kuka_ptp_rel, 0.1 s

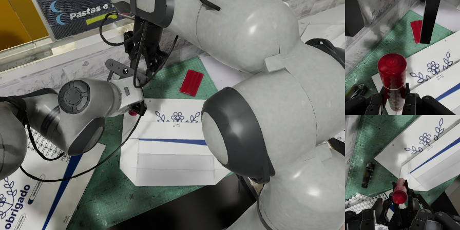R joints -1 9 0 -111 21 106 56, 529 -144 258, -23 33 -92, -90 -42 7, 54. L joints 33 24 -56 -138 45 177 -7, 502 -106 155, 31 -42 -86, -82 -58 -1, 30. Camera 19 -14 1019, 41 -18 -89, -41 -91 0

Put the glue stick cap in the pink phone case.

R: PTP_REL {A1 0.45, A2 0.04, A3 0.25, A4 -1.59, A5 0.29, A6 1.69, A7 -0.03}
R: GRIP(55.0)
L: GRIP(0.0)
